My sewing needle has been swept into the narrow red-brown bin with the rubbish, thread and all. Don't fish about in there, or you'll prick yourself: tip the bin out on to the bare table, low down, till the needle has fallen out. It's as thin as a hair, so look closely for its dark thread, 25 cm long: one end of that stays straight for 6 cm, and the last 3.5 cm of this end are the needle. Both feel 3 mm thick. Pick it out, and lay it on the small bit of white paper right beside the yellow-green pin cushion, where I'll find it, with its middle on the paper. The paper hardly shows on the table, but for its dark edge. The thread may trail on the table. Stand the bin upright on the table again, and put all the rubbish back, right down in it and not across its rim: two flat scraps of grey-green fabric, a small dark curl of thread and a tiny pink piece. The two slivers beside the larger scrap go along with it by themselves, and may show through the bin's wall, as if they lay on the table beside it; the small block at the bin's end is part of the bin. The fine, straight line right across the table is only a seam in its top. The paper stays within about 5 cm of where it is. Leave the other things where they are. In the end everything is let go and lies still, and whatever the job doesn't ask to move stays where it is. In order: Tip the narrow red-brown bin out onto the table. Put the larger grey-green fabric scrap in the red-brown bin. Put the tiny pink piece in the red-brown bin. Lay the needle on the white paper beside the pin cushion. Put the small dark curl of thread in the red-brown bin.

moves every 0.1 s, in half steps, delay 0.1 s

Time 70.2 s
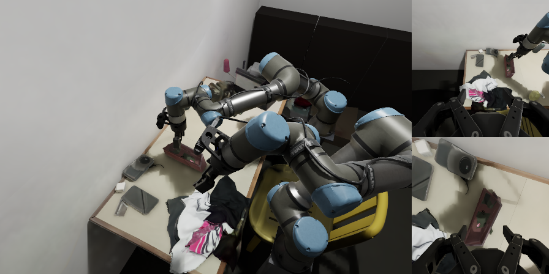C550 R468731438500600500515500599088 L495654346454586521543500591087

done
